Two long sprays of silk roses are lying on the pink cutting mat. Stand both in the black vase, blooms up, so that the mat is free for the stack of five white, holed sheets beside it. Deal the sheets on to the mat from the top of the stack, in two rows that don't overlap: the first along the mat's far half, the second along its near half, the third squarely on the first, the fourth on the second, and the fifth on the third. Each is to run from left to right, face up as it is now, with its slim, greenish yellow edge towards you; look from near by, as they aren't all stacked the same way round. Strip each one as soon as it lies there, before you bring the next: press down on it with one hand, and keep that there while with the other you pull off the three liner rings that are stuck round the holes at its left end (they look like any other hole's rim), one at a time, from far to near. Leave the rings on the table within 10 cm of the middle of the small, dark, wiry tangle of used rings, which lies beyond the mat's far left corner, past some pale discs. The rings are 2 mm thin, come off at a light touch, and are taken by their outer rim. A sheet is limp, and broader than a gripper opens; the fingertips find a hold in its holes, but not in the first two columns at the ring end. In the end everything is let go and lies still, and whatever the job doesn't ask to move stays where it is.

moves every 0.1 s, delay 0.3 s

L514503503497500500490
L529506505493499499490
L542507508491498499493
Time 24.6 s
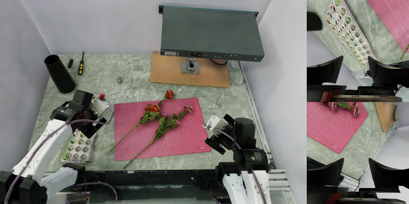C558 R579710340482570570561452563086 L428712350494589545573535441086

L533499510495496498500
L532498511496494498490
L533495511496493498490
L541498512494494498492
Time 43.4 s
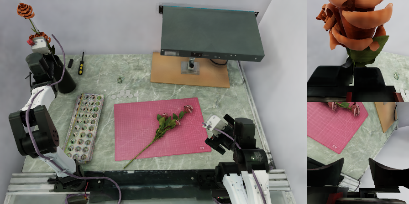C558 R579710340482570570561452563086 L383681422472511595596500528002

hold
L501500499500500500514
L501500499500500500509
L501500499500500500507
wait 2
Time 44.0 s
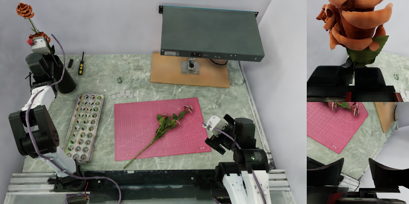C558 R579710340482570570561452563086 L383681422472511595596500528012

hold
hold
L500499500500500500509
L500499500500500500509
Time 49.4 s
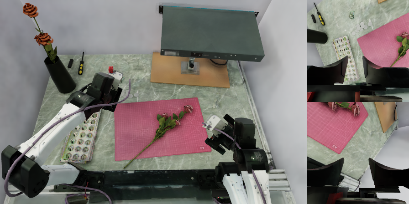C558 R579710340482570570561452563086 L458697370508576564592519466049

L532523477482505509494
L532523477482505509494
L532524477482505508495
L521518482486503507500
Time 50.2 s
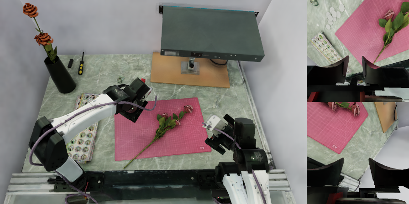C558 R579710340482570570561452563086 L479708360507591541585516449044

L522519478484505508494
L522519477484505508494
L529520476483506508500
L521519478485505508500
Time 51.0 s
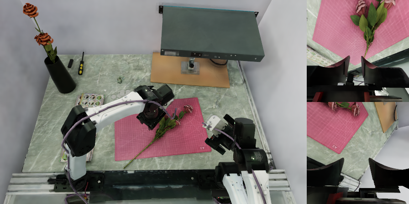C558 R579710340482570570561452563086 L498717352506598519576507436038

L509514480488504508500
L503512483490502508500
L501510486491502508500
L501509487492502508500
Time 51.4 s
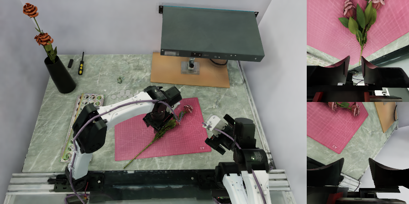C558 R579710340482570570561452563086 L504720350505599511574504433038

L501509487492502508500
L501510486492502508500
L500510486492502508500
L498510487493501508500
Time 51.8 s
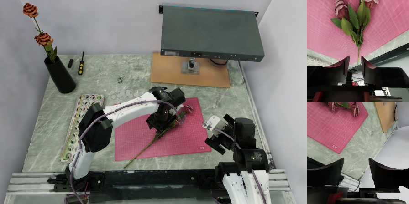C558 R579710340482570570561452563086 L507722348504600507572502431038

L496508489493501507500
L494507490494500507500
L494506491495500507500
L493506492495500507500
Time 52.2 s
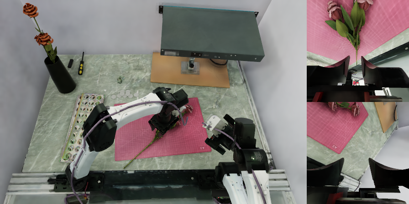C558 R579710340482570570561452563086 L510723347504600504571500430038

L493506492495500507500
L493506492496500506500
L494504493497500505500
L496500495498500503500
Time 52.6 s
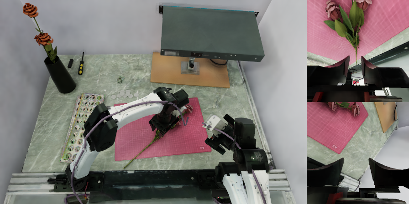C558 R579710340482570570561452563086 L510723346502600502571500430038

L498499498
hold
hold
hold
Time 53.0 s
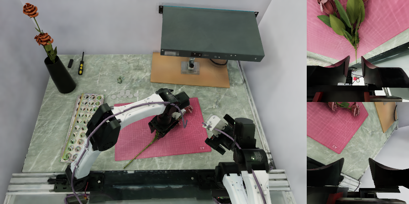C558 R579710340482570570561452563086 L508724344498600499571501430038

hold
L500510501500501499500
L500519501
L499519501
L498523500500502500500
L499522500
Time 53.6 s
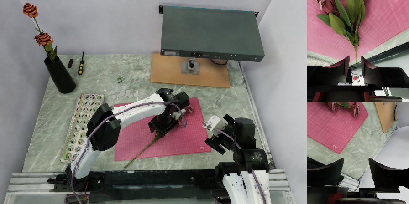C558 R579710340482570570561452563086 L508725344498600499571501430038

L499521500
L499520501
L499519501
L498517501
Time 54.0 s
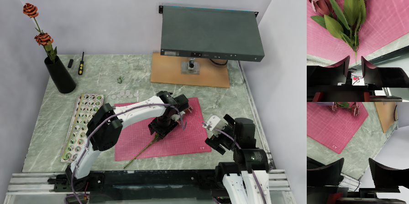C558 R579710340482570570561452563086 L508729344498600499571501430038

L497517500
L498516500
L497516500
L497515499
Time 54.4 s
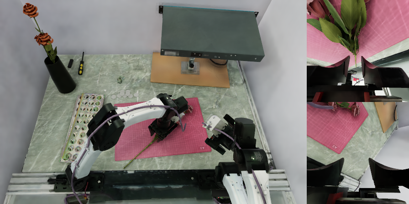C558 R579710340482570570561452563086 L508733344498600499571501430038

L496514499
L496512499
L496510499
L496509499
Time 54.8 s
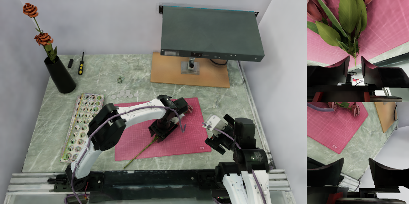C558 R579710340482570570561452563086 L509735344499600499571501430038

L496508499
L495508499
L495508499
L496507499
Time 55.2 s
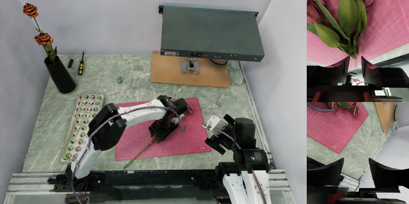C558 R579710340482570570561452563086 L509736344499600500571500430038

L498504500
hold
hold
hold
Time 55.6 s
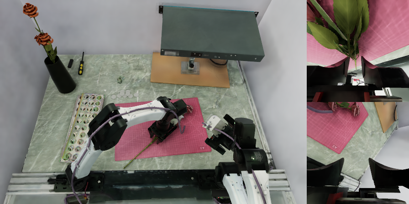C558 R579710340482570570561452563086 L508738344498600499570501429038

hold
L499499500500500500462
L499499500500500500462
L499499500500500500476
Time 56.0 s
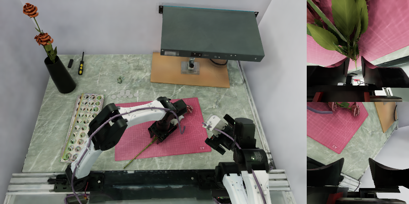C558 R579710340482570570561452563086 L508738344498600499570501428038

L500499499500501500491
L500499499500501500493
L499499500500500500493
L499499500500500500494
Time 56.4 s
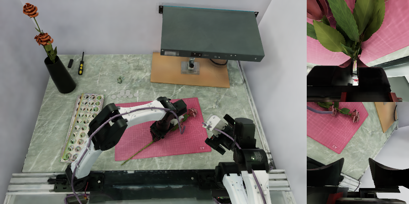C558 R579710340482570570561452563086 L508738344498600499570501428008

L497484501
L494470500502500500494
L486457503505498499494
L478445504508497498494
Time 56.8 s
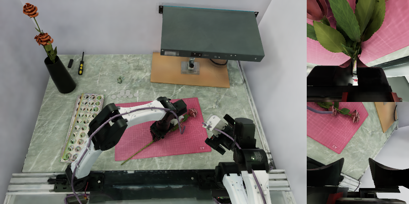C558 R579710340482570570561452563086 L508738344498600499570501428007

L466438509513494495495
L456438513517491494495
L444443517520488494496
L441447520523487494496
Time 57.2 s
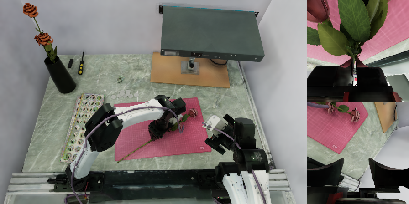C558 R579710340482570570561452563086 L505731343498600501570502428005

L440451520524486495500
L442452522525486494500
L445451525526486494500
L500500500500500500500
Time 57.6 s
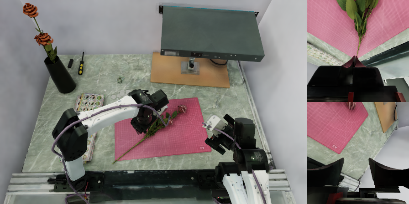C558 R579710340482570570561452563086 L487715344502599516576509435000

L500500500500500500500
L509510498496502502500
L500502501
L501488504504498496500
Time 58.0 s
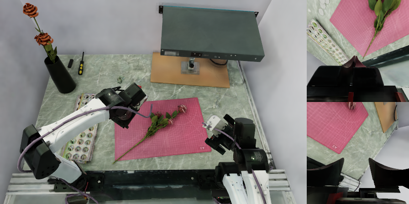C558 R579710340482570570561452563086 L474705347505595531582514445000

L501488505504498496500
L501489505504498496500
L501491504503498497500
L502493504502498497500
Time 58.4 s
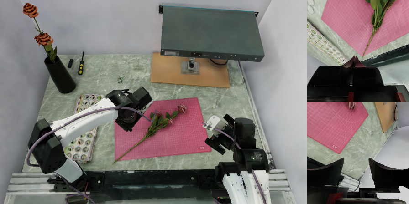C558 R579710340482570570561452563086 L475709345502597526580514441000

L502496503
L503497503
L503497503
L503497502
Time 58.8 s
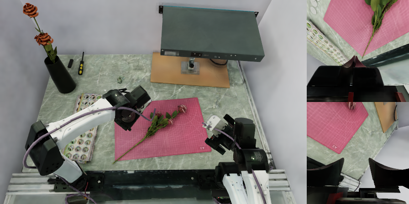C558 R579710340482570570561452563086 L475707346503596528581514442000

L503498502
hold
hold
hold
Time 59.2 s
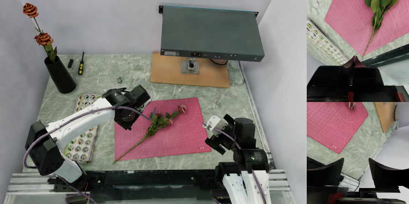C558 R579710340482570570561452563086 L475707346504596528581513443000

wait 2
L500501500500500500534
L500501500500500500534
L500501500500500501528
hold
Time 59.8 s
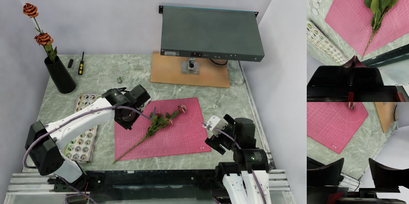C558 R579710340482570570561452563086 L475706347504596529581513443003

hold
hold
hold
hold
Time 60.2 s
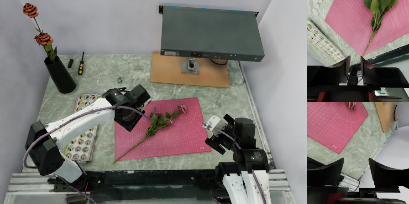C558 R579710340482570570561452563086 L476706347505596529581513444033

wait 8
L502502500499501501500
L512506502496504502500
L525512504491508503500
L537521505487512504500
L545530501482516505500
L547536496480518505500
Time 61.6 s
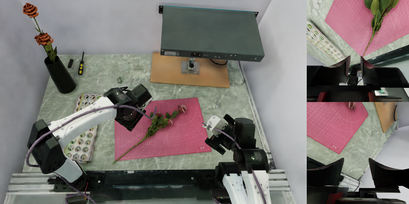C558 R579710340482570570561452563086 L477707348503596528581514443033

L544537492480517504500
L535533489482515503500
L523522488485512501500
L510509488489509500500
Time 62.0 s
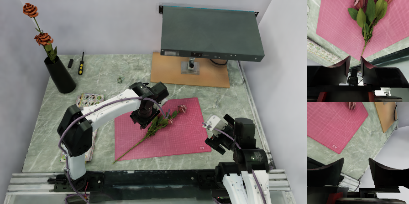C558 R579710340482570570561452563086 L491717352499599514574511433033

L503500489493506499500
L500497490495504499500
L500497491496504499500
L501498492496504498500
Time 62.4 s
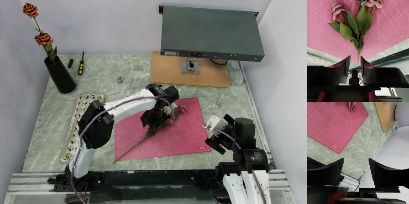C558 R579710340482570570561452563086 L499725352497600503568505427033

L501498492496503498500
L501498493497503498500
L500498495
L500498496
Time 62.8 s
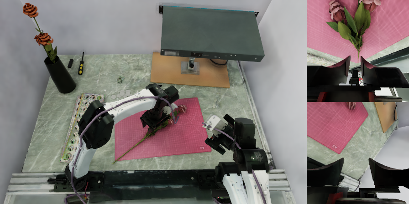C558 R579710340482570570561452563086 L499725351497600502567503425033

L499498498
L499498499
L498498499
L498498500
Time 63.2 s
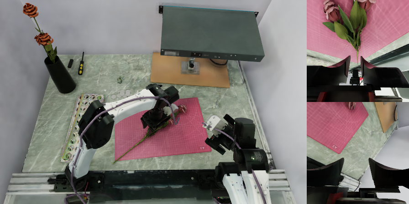C558 R579710340482570570561452563086 L499725350498600499565500424033

L498499500
L498499500
hold
hold
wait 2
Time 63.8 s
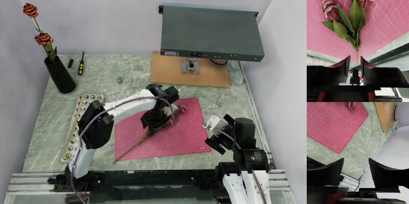C558 R579710340482570570561452563086 L499725350499600499565500424033

hold
L499509498
L497518495
L496525493
L500524495
L505518499502500498500
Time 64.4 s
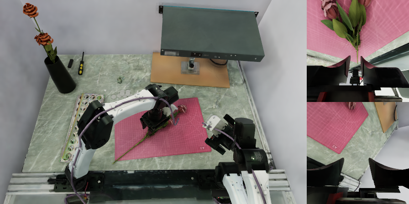C558 R579710340482570570561452563086 L498726349498600498565500424033

L508514502503500497500
L508511503503500497500
L506511503502499498500
L505510502
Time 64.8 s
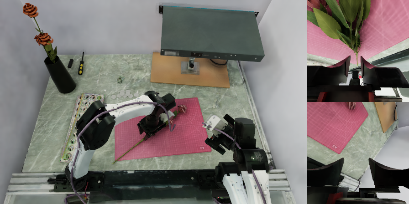C558 R579710340482570570561452563086 L495732346495600497564500423033

L506510503
L504512502
L504513501
L503513501
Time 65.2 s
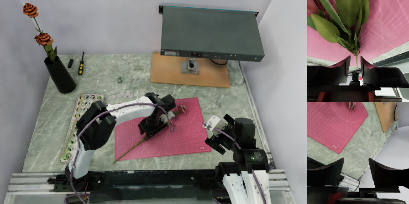C558 R579710340482570570561452563086 L496735346497600498564500423033

L503511501
L503510501
L502509500
L502509500
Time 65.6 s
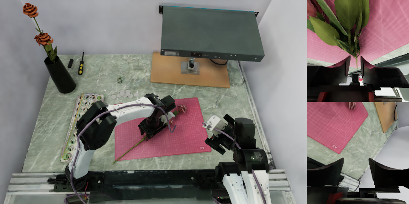C558 R579710340482570570561452563086 L496736346498600499564500423033

L501509499
L502508500
L501508499
L501507499
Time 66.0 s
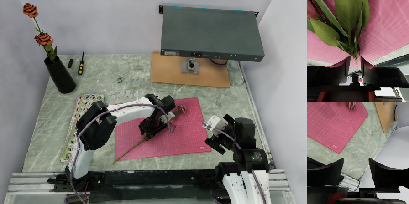C558 R579710340482570570561452563086 L496737347499600499564500423033

L500507499
L499505500
L499502500
hold
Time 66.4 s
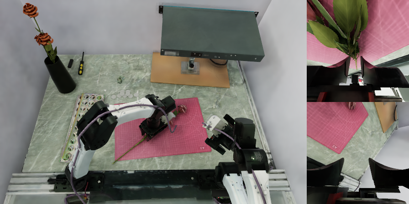C558 R579710340482570570561452563086 L497738346499600499564500424033

hold
hold
L500499500500500500466
L500499500500500500466
L500499500500500500479
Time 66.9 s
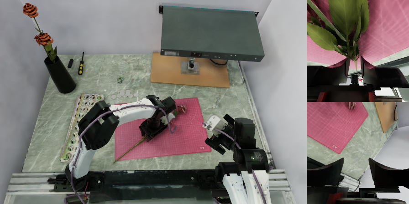C558 R579710340482570570561452563086 L497739346498600499565500424033

L500499500500501500491
L500499500500502500492
L500499500500502500493
L500499500500502500493
